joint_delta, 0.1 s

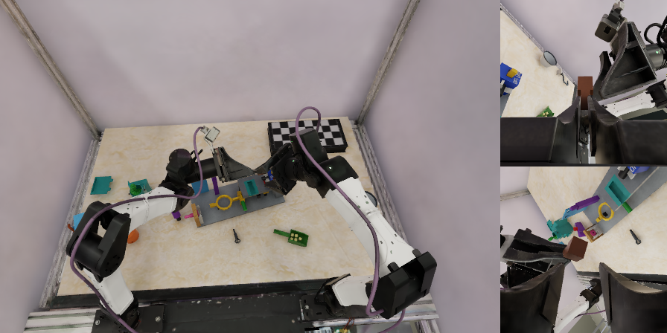R joints 23 76 80 -49 -11 72, 308 -110 288, 55 44 -71, -49 -53 -70, 50. L joints -31 105 64 49 48 -60, 334 -69 280, 18 -98 9, -57 -3 82, 12. Camera -131 -43 983, 56 -3 -83, -6 -100 0

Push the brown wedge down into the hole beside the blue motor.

R496460423610455369501 L500500500500500500488
